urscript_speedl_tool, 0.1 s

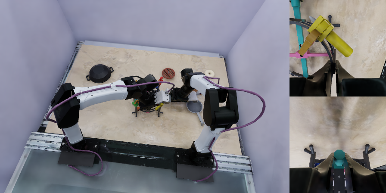R 169 817 415, -24 97 0, 1 0 -100, 17. L 43 750 335, 50 87 0, 1 0 -100, 8. Camera 864, 2 88 47, 100 -2 0

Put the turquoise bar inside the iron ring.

speedl(in_tool([-0.018, 0.003, 0.005, 0.00, 0.00, 0.00]), a=5) # right
rq_move(248) # right
speedl(in_tool([0.000, 0.000, 0.000, 0.00, 0.00, 0.00]), a=5) # left
rq_move(255) # left
